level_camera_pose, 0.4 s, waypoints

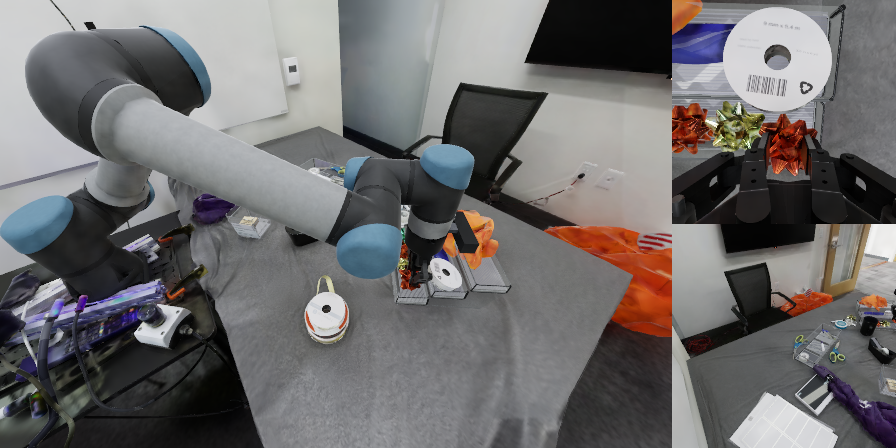R 159 460 319, -1 100 0, -9 0 -100, 28. Camera 537, -4 67 74, 100 6 0
R540615330499600500491500400028

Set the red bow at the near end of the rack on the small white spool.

R538606329500600500491500400000
